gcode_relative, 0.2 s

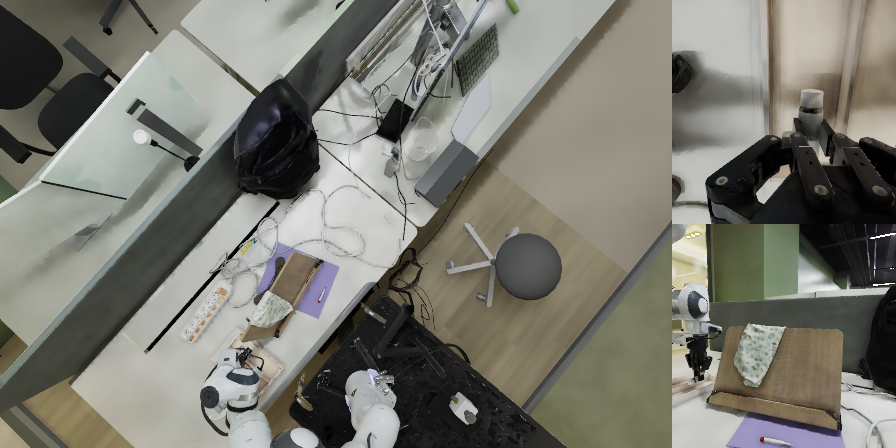R 475 225 52, -1 0 -100, 3 100 0, 22. Camera 484 -412 1295, 4 -5 -100, -77 -64 0

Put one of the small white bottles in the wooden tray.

G91 G1 X0.5 Y-0.5 Z-4.1 A0.0 B-0.2 C-0.1 S0.0
